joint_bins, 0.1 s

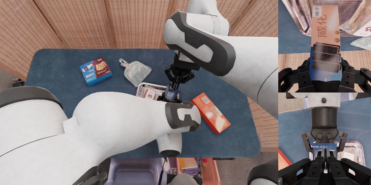R joints -19 11 32 -113 3 93 152, 440 -132 243, -50 4 -86, 8 100 0, 1. L joints -30 18 -22 -136 116 131 -13, 436 -133 117, 85 -6 -52, 7 100 0, 48. Camera 161 2 839, 35 3 -93, 12 -99 1

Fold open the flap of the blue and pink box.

128 126 128 124 129 130 128 1 128 128 128 128 128 128 128 145
